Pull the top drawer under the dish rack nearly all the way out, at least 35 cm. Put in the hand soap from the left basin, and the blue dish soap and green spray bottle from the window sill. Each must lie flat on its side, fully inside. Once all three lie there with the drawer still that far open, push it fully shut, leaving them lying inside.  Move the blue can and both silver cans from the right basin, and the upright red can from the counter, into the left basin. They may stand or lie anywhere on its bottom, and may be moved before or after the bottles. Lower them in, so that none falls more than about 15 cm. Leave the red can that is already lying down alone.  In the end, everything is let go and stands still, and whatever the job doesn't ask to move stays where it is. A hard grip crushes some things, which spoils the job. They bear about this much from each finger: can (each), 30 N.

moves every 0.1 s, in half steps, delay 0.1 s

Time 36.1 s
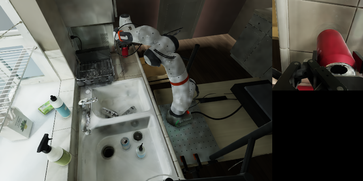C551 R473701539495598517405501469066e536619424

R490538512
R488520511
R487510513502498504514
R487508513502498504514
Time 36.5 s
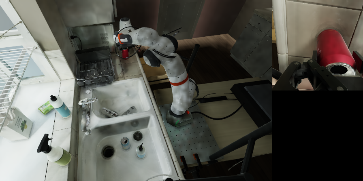C551 R474705538496598517405501469067e536619424

R486512517501498503512
R485514523
R484518528
R481518533
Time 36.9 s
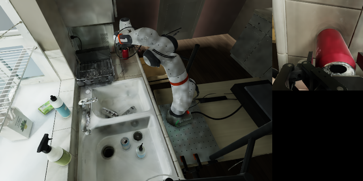C551 R473705539496598518405501469080e535620424

R481514533
R481510528
R482508524
R482506520
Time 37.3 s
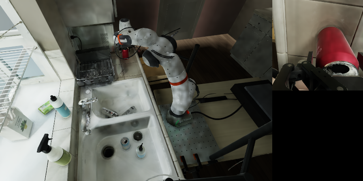C551 R473707540496598518405502469080e534621425

R483504518499498504485
R485504519499498504485
R489506517499498504489
R492506512
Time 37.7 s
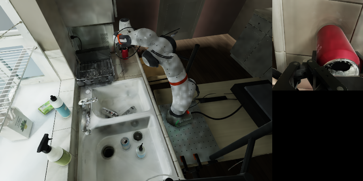C551 R472707542494598518405500469066e534622426

R496492507
R498480499
R501456496
R502434489
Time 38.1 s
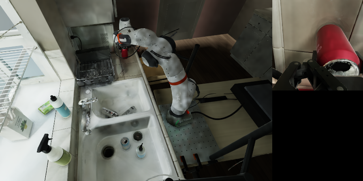C551 R470705544493598519405499468066e534623428

R505430489
R510432485
R515450484
R517466485
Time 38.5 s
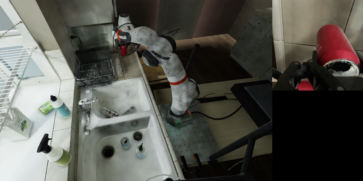C551 R469698544492598519405498467066e534623428

R520480484
R520486484499502494500
R518488483
R518488483
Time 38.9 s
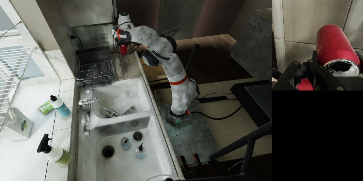C551 R469696544492598518405498467066e535622428

R517488485
R513488487
R508494488
R507500490
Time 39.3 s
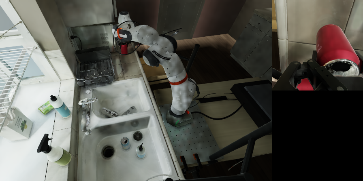C551 R471694543493598518406500467066e535622427

R504504493
R502506497
hold
R498500503
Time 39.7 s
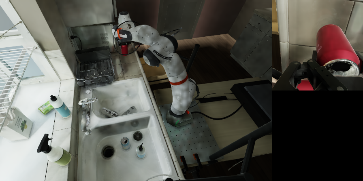C551 R471695542495598517405500468066e536621426

R497498505
R496498507
R496498507
R496500507
R497500505
R498500503
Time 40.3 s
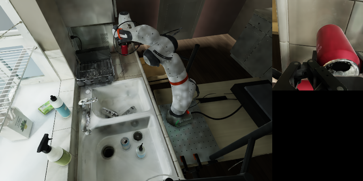C551 R471695542494598518405500468066e536620426

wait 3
R500500486498498499500
R500498471
R502494427496492495500
R506488386496486492500
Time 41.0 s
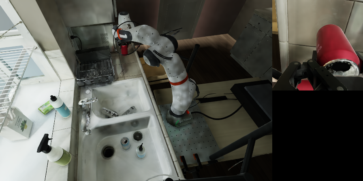C551 R471695541495598518405501467066e536619425

R509480341494482491500
R515476311492480490500
R519474292489478491500
R525476284488478492500
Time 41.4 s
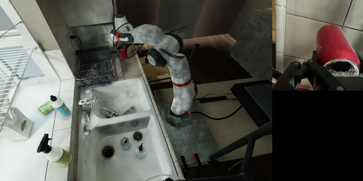C551 R469693521500599516409507459066e542611415

R530478283487478491500
R535478283488478490500
R534476285486476488500
R534474288489478488500
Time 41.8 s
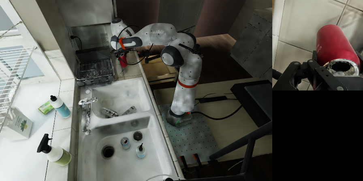C551 R470689487505599512416511447066e558601403

R534474292489478488500
R535474298489478488500
R532478303491478489500
R528484308491478492500
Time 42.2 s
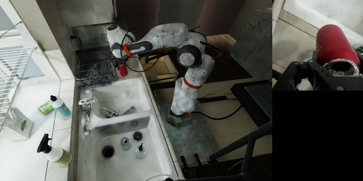C551 R471686455510599508425513436066e571598398

R522496311495476497500
R515504314496474499500
R511514316497472505500
R506518317497472508500
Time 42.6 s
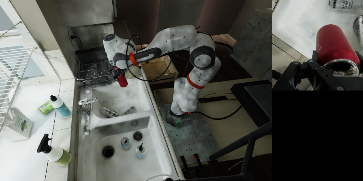C551 R471687428510599508434512426066e580597395

R498522317495472511500
R494524316494472513500
R489526313491472513500
R487526312490474512500
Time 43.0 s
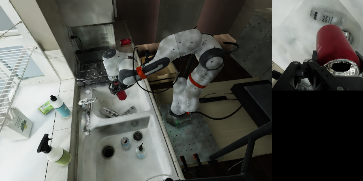C551 R470691400504599510447510416066e585597393

R487526312490474512500
R485524313491474511500
R482526313491472511500
R477528313490472508500
